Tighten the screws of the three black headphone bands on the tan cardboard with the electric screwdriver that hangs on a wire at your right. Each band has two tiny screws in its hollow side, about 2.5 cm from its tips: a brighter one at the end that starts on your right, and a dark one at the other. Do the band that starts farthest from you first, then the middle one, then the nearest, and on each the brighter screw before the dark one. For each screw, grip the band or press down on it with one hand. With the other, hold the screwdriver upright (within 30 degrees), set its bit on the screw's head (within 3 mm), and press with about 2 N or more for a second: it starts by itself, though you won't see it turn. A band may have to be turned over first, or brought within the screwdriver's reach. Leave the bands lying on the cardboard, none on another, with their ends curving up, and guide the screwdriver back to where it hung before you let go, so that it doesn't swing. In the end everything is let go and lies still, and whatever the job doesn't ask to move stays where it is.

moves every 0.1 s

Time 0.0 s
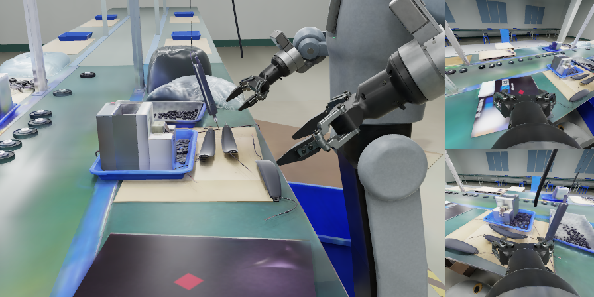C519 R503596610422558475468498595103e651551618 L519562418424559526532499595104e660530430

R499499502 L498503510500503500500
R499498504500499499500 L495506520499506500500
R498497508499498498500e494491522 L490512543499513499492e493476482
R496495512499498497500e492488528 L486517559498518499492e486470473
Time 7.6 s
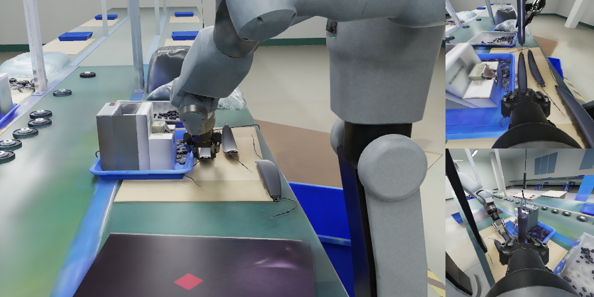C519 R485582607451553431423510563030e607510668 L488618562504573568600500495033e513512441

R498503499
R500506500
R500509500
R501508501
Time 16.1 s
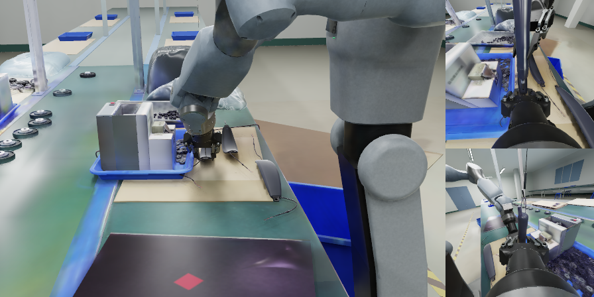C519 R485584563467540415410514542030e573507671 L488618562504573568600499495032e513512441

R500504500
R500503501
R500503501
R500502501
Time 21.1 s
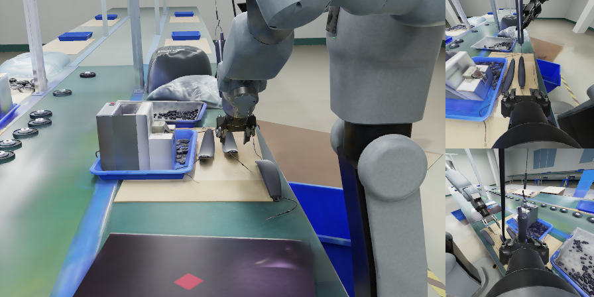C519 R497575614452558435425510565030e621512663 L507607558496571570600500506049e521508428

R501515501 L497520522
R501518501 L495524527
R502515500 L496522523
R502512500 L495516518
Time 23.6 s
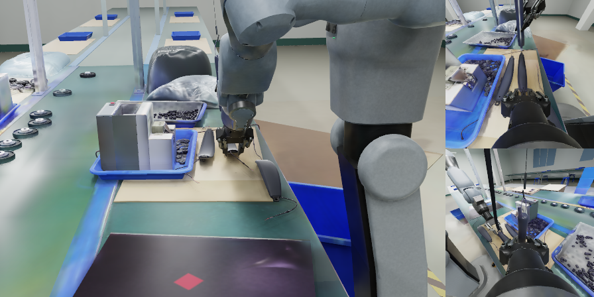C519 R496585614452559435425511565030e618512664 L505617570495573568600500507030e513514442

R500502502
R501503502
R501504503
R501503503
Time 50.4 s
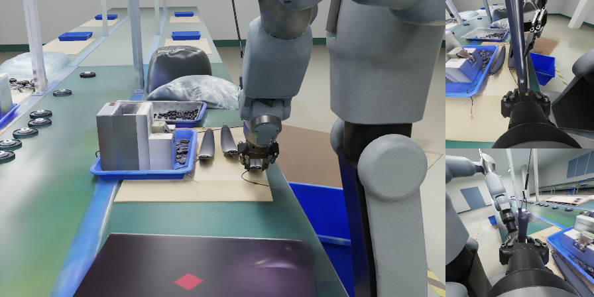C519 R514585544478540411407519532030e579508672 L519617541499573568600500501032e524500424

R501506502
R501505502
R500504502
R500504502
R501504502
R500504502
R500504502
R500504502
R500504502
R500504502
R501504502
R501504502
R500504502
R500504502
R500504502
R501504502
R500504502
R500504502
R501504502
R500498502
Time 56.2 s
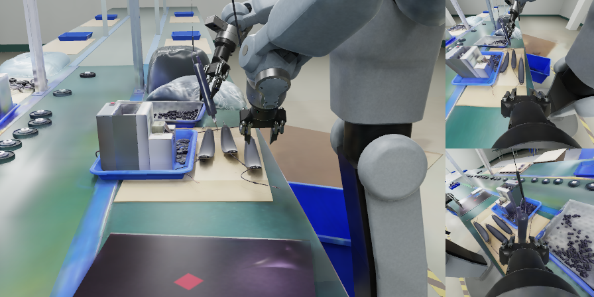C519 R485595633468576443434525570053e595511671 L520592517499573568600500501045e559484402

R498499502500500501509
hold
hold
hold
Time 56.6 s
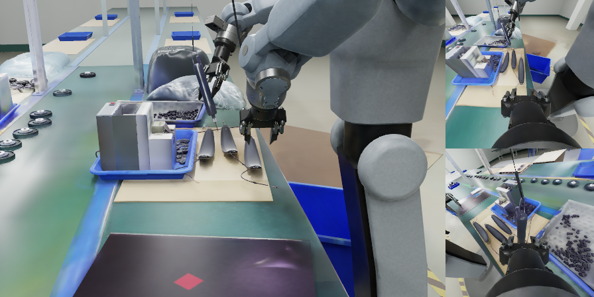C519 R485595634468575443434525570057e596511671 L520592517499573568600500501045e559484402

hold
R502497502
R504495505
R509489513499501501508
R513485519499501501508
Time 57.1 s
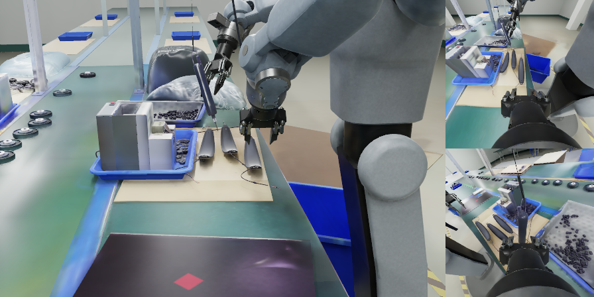C519 R488592637468575442433525570061e599511670 L520592517499573568600500501045e559484402

R516481526496503505507
R517478527493504508500
R515484524494504506500
R509487516496502505500
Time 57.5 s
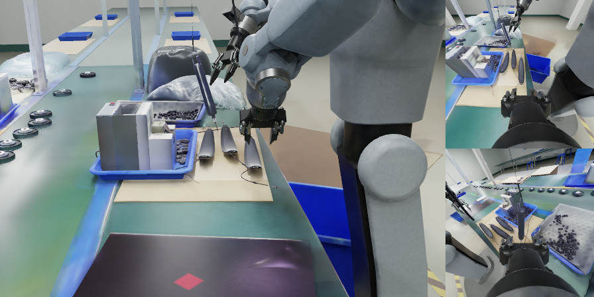C519 R494585646460567438434525570065e609514668 L520592517499573568600500501045e559484402

R503492507498501503500
R501498504
hold
hold
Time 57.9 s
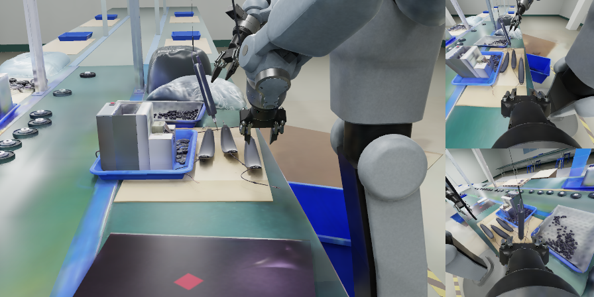C519 R495584647459566438434525571065e610514667 L520592517499573568600500501045e559484402

hold
hold
hold
hold
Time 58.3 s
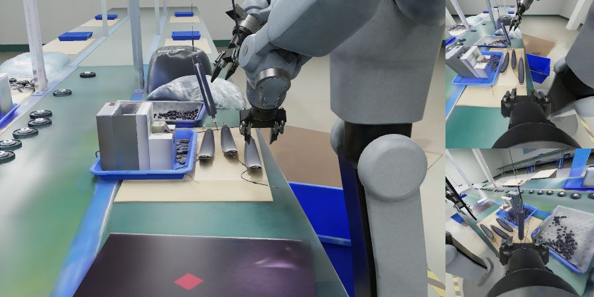C519 R495584647458566438434525571065e610514667 L520592517499573568600500501045e559484402

hold
hold
hold
hold
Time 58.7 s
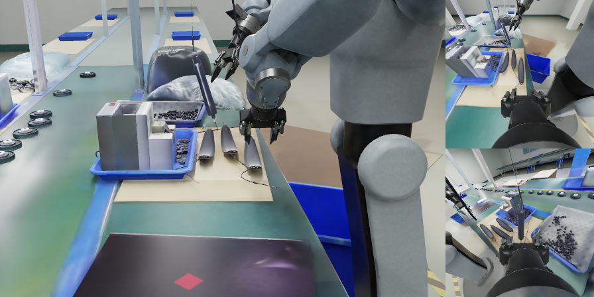C519 R495584647458566438434525571065e610514667 L520592517499573568600500501045e559484402

hold
hold
hold
hold
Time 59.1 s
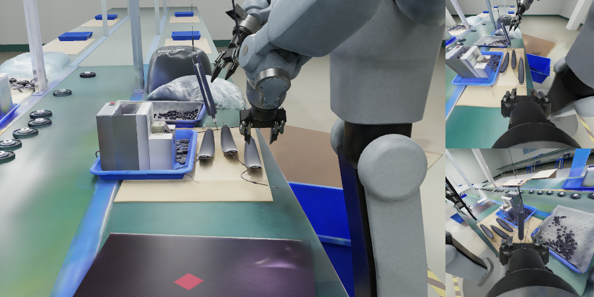C519 R495584647458566438434525571065e610514667 L520592517499573568600500501045e559484402

done
